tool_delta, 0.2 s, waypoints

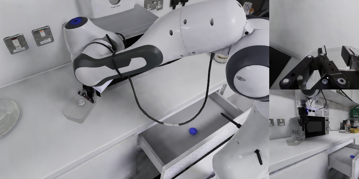R -155 622 572, 3 100 7, -51 8 -86, 37. Camera 741, 0 71 70, 100 0 0

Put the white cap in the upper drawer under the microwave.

R423518518491501484505
